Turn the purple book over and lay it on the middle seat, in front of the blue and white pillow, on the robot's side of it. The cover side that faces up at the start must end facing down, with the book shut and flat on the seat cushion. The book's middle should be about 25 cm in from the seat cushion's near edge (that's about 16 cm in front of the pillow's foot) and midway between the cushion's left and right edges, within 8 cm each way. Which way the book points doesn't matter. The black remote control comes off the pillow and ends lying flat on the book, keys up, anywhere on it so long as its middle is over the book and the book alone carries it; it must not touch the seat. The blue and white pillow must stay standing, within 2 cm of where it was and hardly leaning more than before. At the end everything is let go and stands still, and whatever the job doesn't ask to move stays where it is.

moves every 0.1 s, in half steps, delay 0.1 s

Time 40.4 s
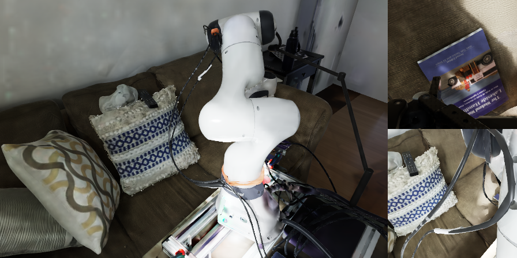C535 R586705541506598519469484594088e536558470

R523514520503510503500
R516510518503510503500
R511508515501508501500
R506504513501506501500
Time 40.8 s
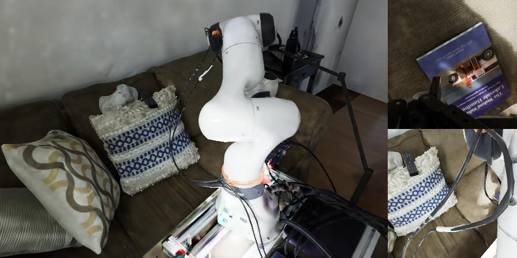C535 R589706543507598519472484594088e537560471

R504504510
R504502510
R504502510
R502502509
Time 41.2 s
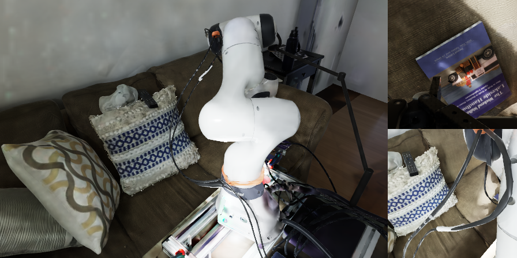C535 R589707543507598519473483595088e537561471

R501502504
hold
hold
hold
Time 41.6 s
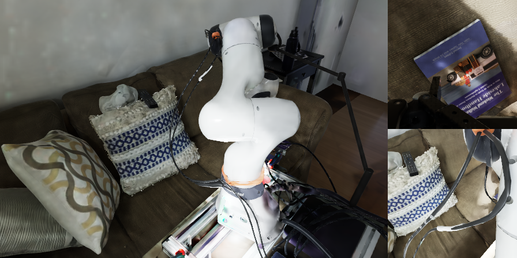C535 R589707544507598520474483595088e537562471

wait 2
R495514512498514507500
R492530524498528515500
R493544534498538518500
R495554542496544520500
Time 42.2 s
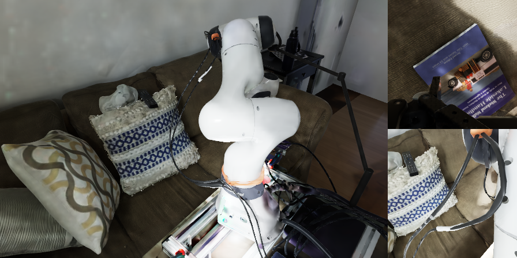C535 R588709546503598518483483597088e537564472

R498560545496546520500
R499562547496548520500
R499564550497548521494
R499564550497548521494
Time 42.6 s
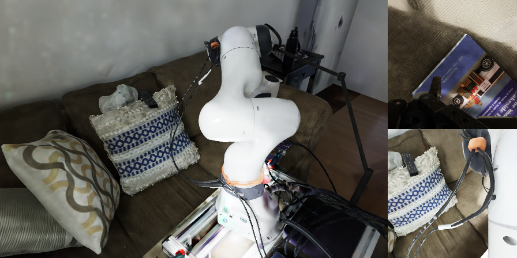C535 R586716551497599516508485598088e537572475

R502562550499548523494
R504562550499550523500
R506560551497550524500
R506560551497550524500
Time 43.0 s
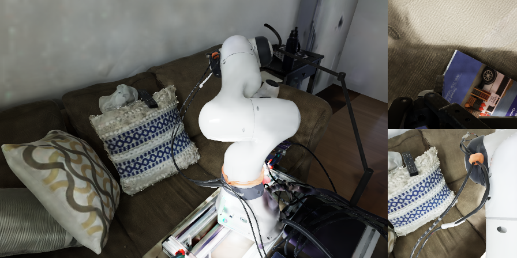C535 R584724557490598515533489594081e539583477

R506560551499550525500
R506560551500550524500
R504566553500550524500
R503570554500550524500
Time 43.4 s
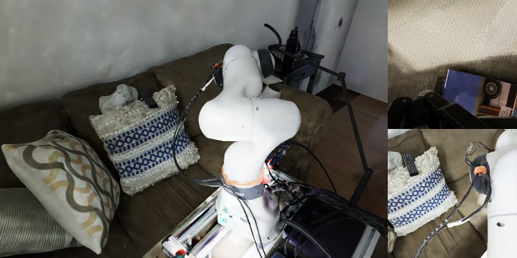C535 R583731562484597516553495585081e543592477

R505576544500538518495
R510576534502526514495
R513570526504518510500
R514558522504512507500
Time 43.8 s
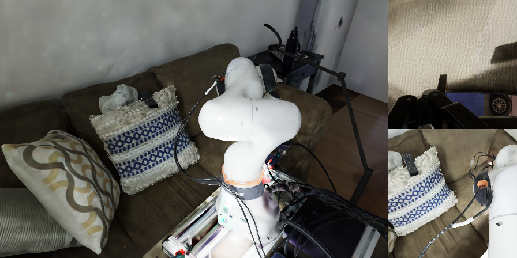C535 R581742566479596518569502572076e547607476

R515540519505508506500
R516530518504506504500
R516522515504506504500
R519520512503504503500
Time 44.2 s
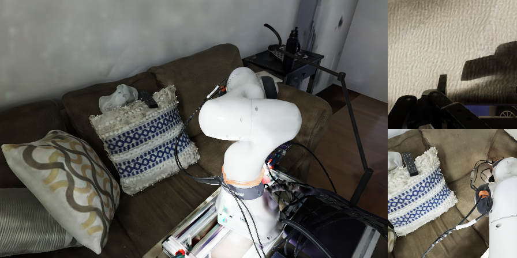C535 R580749568477596519571503570076e549617473

R521514508
R522514507
R524516503e535532479
R524518503e535534476
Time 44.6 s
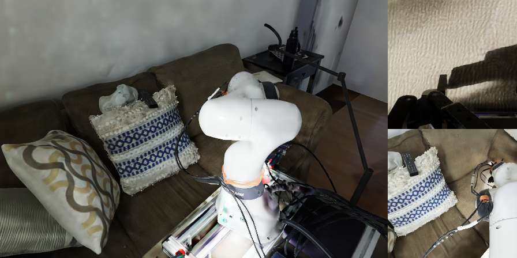C535 R580751568477595519571503570076e550621471

R525514504
R527512506506506500500
R527510506504506499500
R527510506506506497500
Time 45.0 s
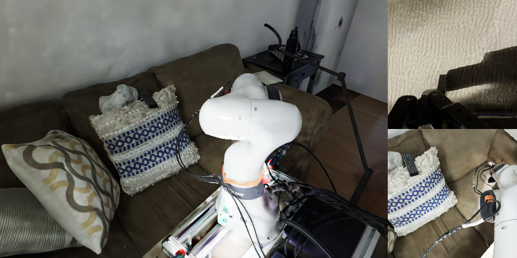C535 R580752568475595518571505571076e553622470

R527510506506506497500
R527510506506504497500
R527510506506504497500
R527510506506504497500
R527510506506504497500
R531502499504504499493
R537494493503504497493
R551494476501502499493
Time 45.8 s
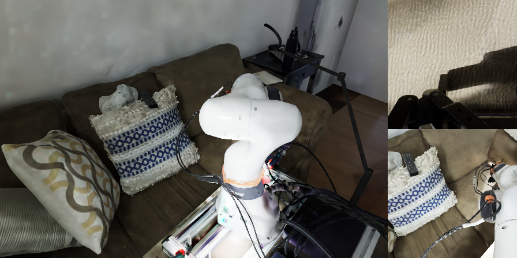C535 R580752569475595518571505570072e553623470

R559500458499498499500
R568500441496494496500
R574498433493492495500
R572496427493488493500
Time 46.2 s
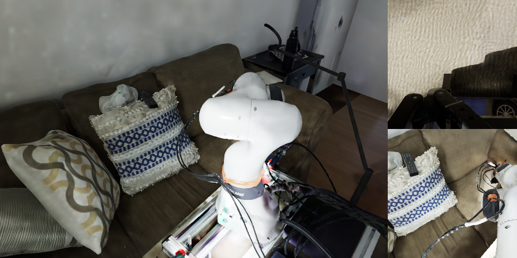C535 R584752566475595518570505571068e555621470

R575498419493486490500
R580500412491484490500
R583500407491482490500e538442503
R584500405488482489500e541448501
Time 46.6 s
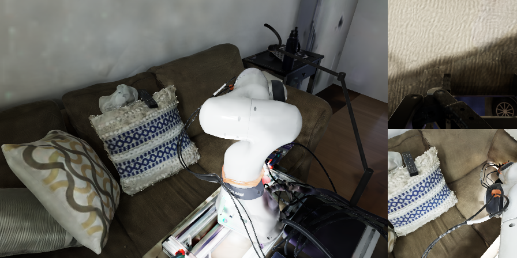C535 R590751560476596515565505576068e557616471

R583500404486482491500
R579498405488480492495
R572496406489478494495
R567496404490476492495
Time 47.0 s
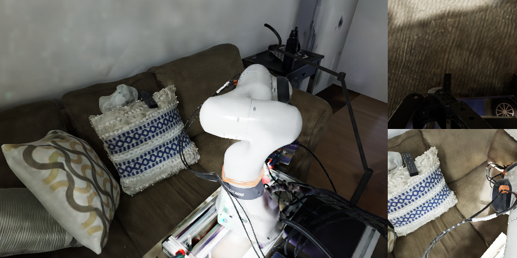C535 R598750552478597509558505582065e560612471

R568496399490474492500
R568496396492472491500
R569496395493472490500
R569494397496470487500
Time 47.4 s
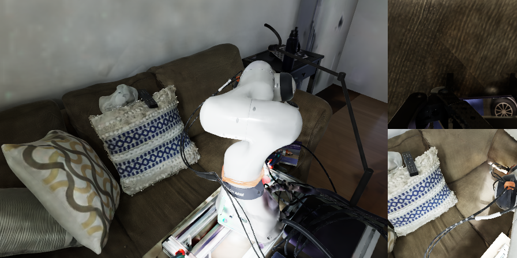C535 R603750544479598505547506588062e562608471

R569496397499468484500
R558498415499476487500
R500500500500500500500
R500500500500500500500
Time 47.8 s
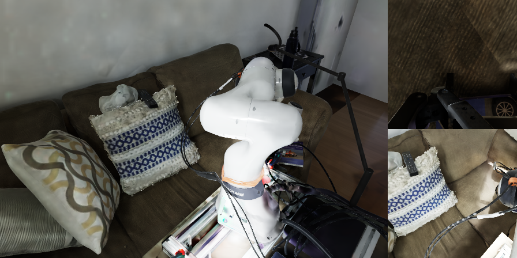C535 R607749539481598503538505592062e563605472

R498500504
hold
hold
R506500500
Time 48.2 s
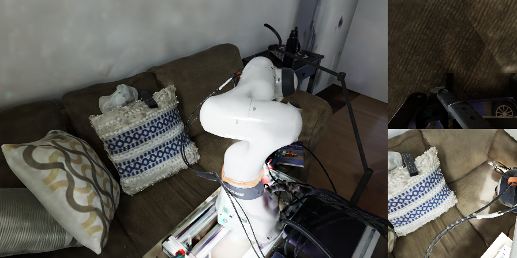C535 R607749539481598503538505592062e563605472

R506500500
R506500500
R506500500
hold
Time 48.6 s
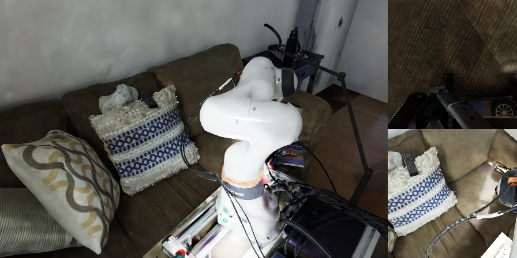C535 R607749539481598503539505592062e563605472

hold
hold
hold
hold
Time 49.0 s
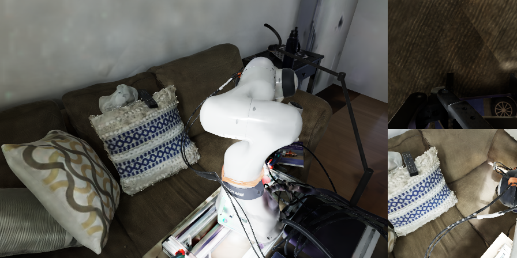C535 R608749539481598503539505592062e563605472

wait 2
R500502503497490500500
R503504503496478498500
R510504499495470497500
R519504494495466494500
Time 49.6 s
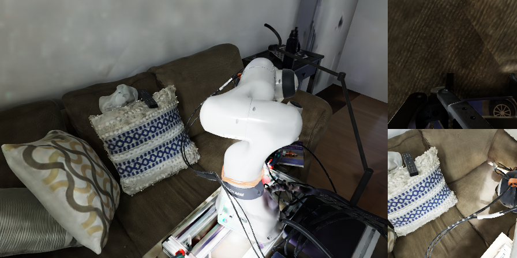C535 R607749539481598501535506594062e563606471

R528502480496466496500
R531500469497466497500
R536498459500468497500
R545498449502470496500
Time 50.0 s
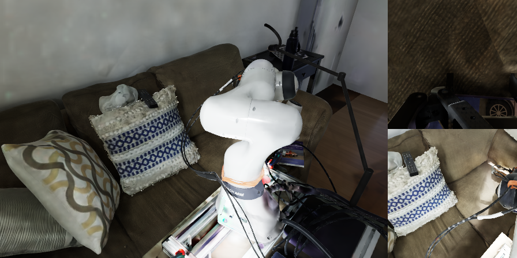C535 R608749538481598497522507597062e564607471

R553496442503470495500
R562496431505470493500
R559496437503476492500
R554498446502484490500
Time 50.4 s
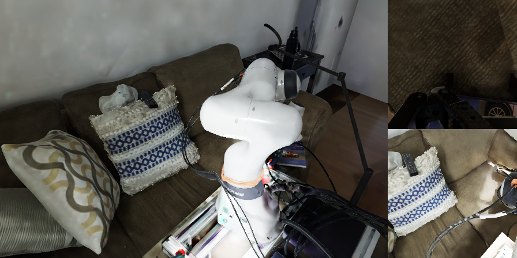C535 R609749535479598497510506599062e565605471

R536476462502488487500
R518454478502490487500
R520412501501492489508e492406510
R523374525500494492508e490392509
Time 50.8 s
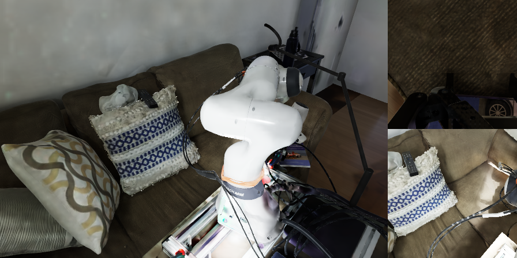C535 R613747531480598496507505600063e567602470

R514388525502496493507
R501418507
R491458484
R487484474493498498500
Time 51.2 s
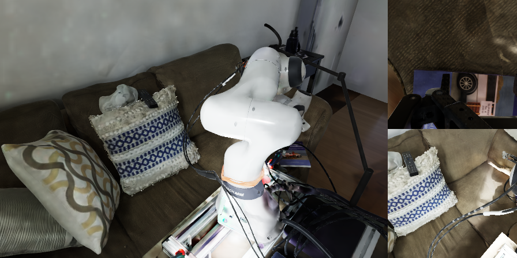C535 R617734538483599499506502600070e567593471

R487494474493498498500
R487492479495498497500
R489490485
R494488487
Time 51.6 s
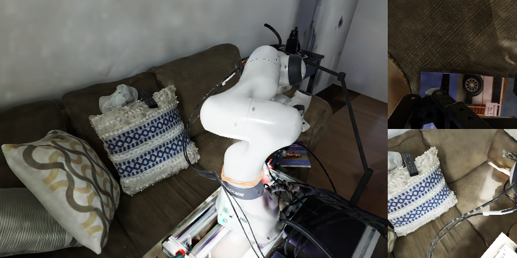C535 R616733536483598497505504600070e566592471

R499492490
R503496495
R506502497
R506504500
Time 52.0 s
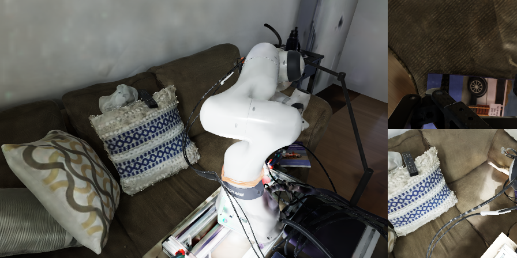C535 R614731534484599496505505600070e565589472

R503506503
R501506504
R501504504
R500504506
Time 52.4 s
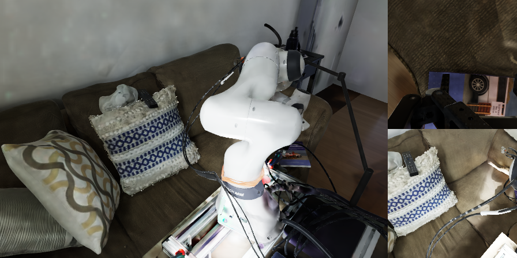C535 R615732534484599496505505600070e565589472

R500504506
R500504506
R501504504
R501504504
R501504504
R501504504
R501504504
R501504504
R501504504
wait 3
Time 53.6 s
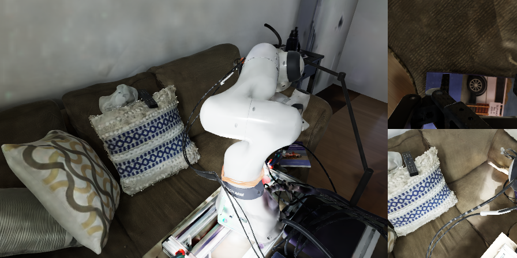C535 R615732535485599496505505600070e565589472

hold
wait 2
Re477510510
Re452522519
Re428536525
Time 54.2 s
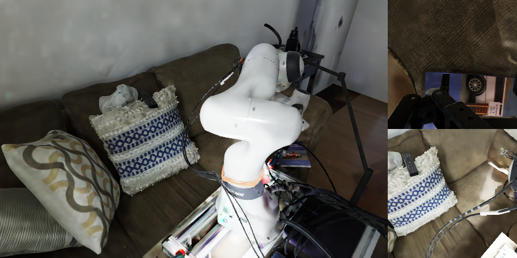C535 R615732535484599497506504600070e563590472

R494498500e414550527
R493500504500494500500e411560524
R497502505e416568517
R505502503e426576507
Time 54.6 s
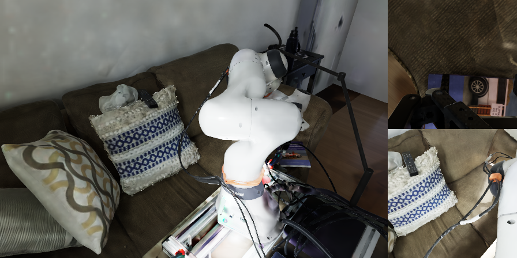C535 R614732534483599496506505600070e553596475

R511502501e436580501
R513500502e452570497
R511496503
R507492507
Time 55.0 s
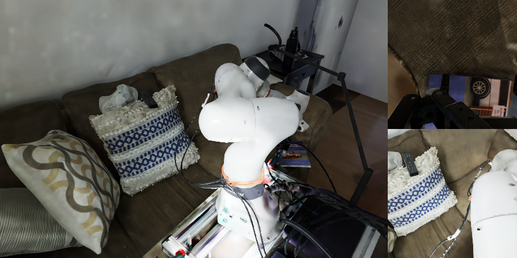C535 R615733533484599495504506600070e543606476

R501486510
R497482511
R495482510
R496488504
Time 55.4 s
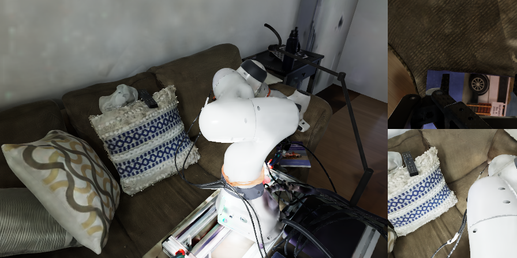C535 R616733534484599496504505600070e542609476

R494494500
R495498497
R496498496
R496498496
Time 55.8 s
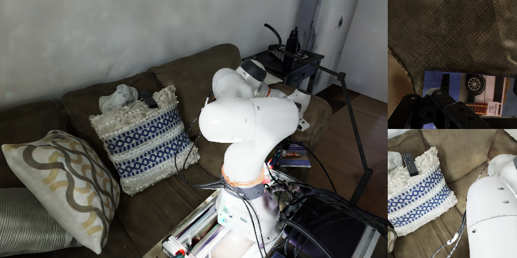C535 R616732535484599496504504600070e542609476

R496498496
R497496497
R497496500
R499496501
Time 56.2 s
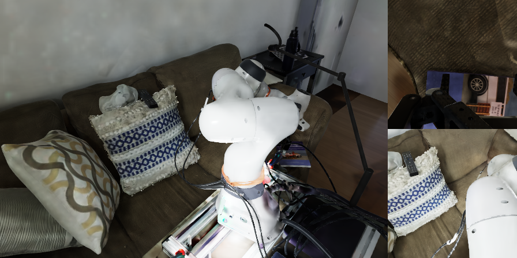C535 R615732534484599496505505600070e541609476

hold
hold
hold
hold
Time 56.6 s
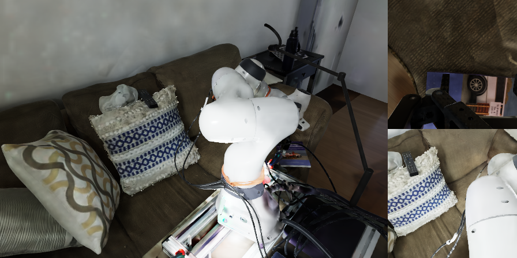C535 R615732534484599497505504600070e541608476

hold
R518504490514500495500
R532506479529502490500
R547506466540506485500
R551504455545508484500e500438508
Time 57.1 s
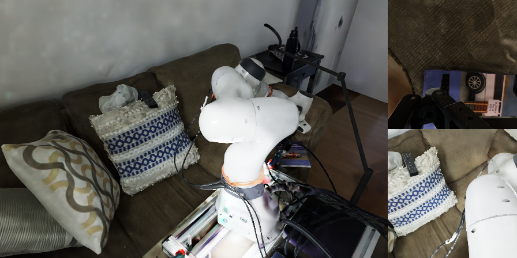C535 R617733534485599505505496600070e541607476

R548498452546508483500e514432506
R545492454548508484500
R549484459550508484500
R556482460550508484500
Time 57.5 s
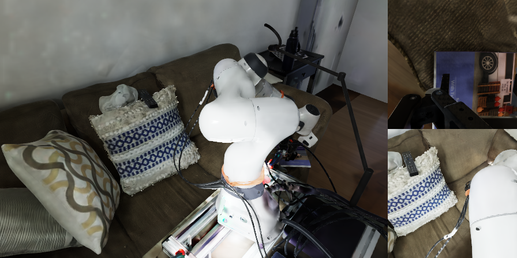C535 R623736527492595529507472596070e541601477

R562484458549508483500
R565486458549510483500
R562490461548508484500
R554494465543506485500
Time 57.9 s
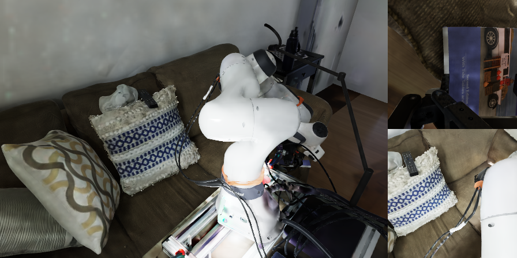C535 R630735521501585552508448585070e547597477

R550494471535506488500e563494486
R544498477529504490500e560496486
R539498484525504491500
R536496486520504493500
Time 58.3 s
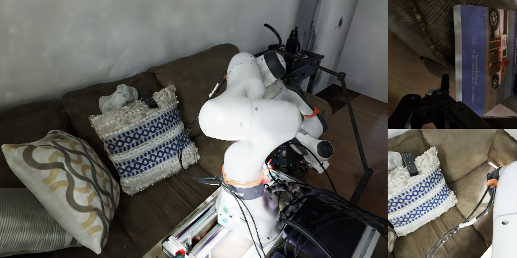C535 R634736516505576565507435575070e554597475

R535498488517504492500
R532500485515504492500
R532504485513504494500e548500484
R532508482513504494500e553502482
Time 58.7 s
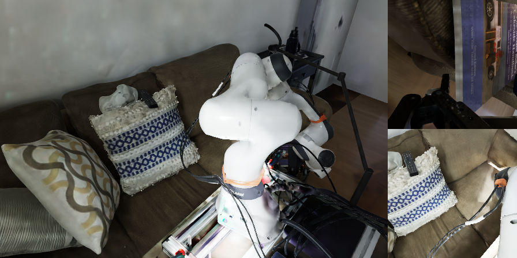C535 R637736515508568573506427568070e559598474

R530506486509504495500
R532500490507504496500
R529498496504502496500
R524498500
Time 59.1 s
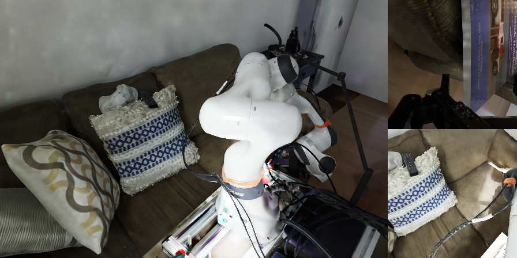C535 R638737513509565575505424565070e563598472

R521500500
R521502500
R521502497
R517504495
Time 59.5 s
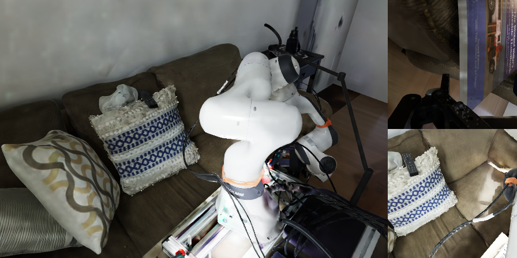C535 R639736513510565576505424565070e564597472

R510506496
R503506497
R497508500
R497506500
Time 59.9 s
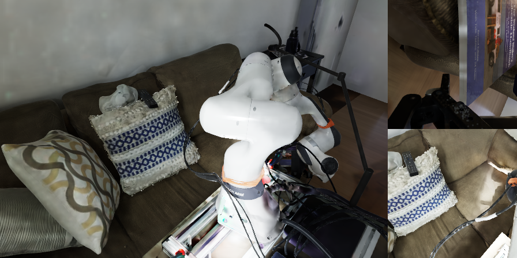C535 R641736513511564576505423564070e565597471

R497506500
R499506499
R500504497
hold
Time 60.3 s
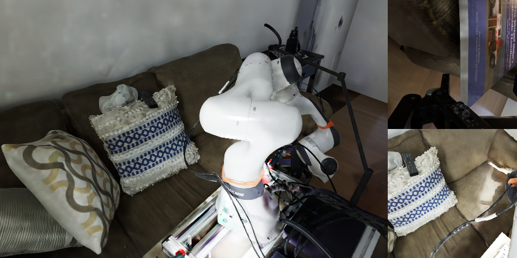C535 R641737513510564576505423564070e565598471

hold
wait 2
R501512516498504491500
R500526530497508484500
R498534537496506487500
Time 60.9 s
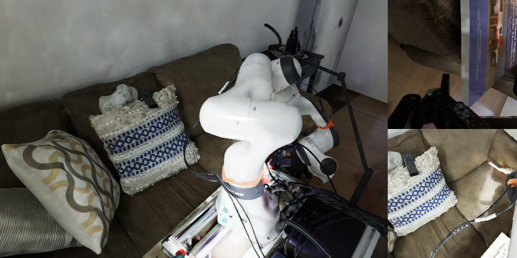C535 R642737514513564576504423564070e565599471

R492538536496502493500e516516491
R500534533e535512485
R513526529
R523520528
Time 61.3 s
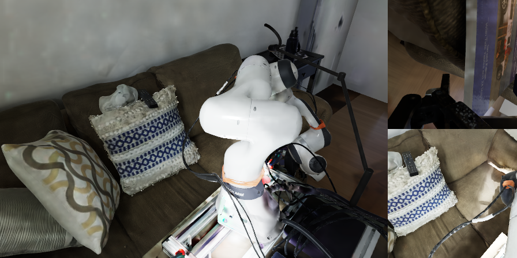C535 R639742519517565574502425566070e563602472

R523522528
R515520519e544510480
R506516513e538504482
R505496512501498499488
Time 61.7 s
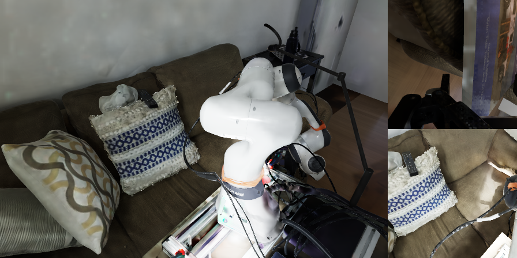C535 R642745523518564574502424565070e566604470

R506476513504498499488
R504458513507498499481
R499446514513498499490e537444488
R495432510518496500480e542432484
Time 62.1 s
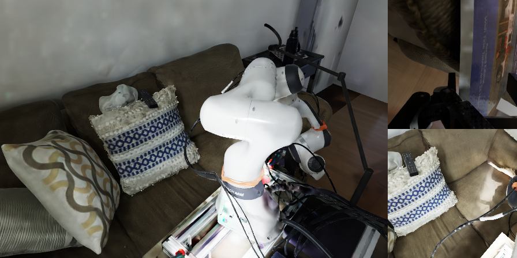C535 R642744524519563575501423564054e569603469

R493418507526496499489
R491408508528494499479
R488404511528494499487
R485410513526496499483
